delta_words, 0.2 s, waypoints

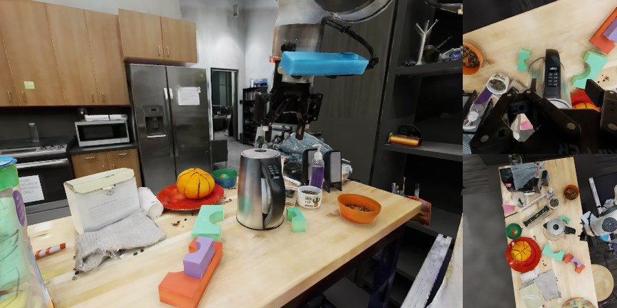R 116 84 453, -4 98 18, -98 0 -22, 73. Camera 370, -1 25 97, 100 2 0

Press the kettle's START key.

R up 4 near 2 tipnear 1 open 14
